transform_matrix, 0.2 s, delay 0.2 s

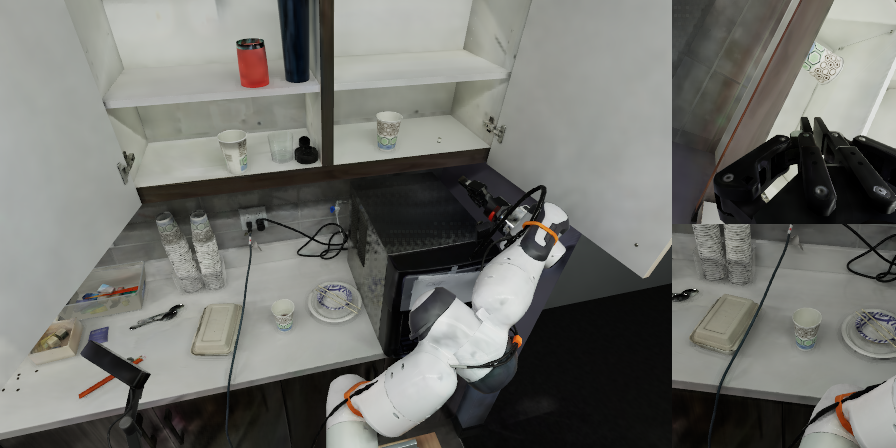R 551 -491 634, 89 39 24, -40 41 82, 10. Camera -355 110 1235, 78 -16 -60, -21 -98 0
matrix: -0.220 -0.402 0.889 0.551 0.822 0.413 0.391 -0.491 -0.525 0.817 0.240 0.634; gripper: 0.010

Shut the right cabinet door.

matrix: -0.228 -0.431 0.873 0.498 0.887 0.278 0.368 -0.504 -0.401 0.859 0.319 0.610
